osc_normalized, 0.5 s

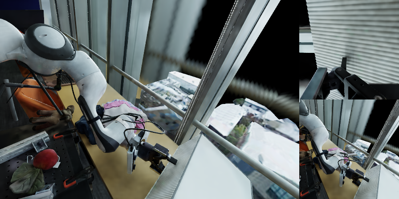R 633 -326 110, 35 -93 11, 5 -10 -99, 78. Camera 310 -425 578, 60 62 -51, 78 -59 21

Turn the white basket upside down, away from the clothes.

[-0.031, 0.083, -0.232, 0.132, 0.039, 0.003, -1.00]
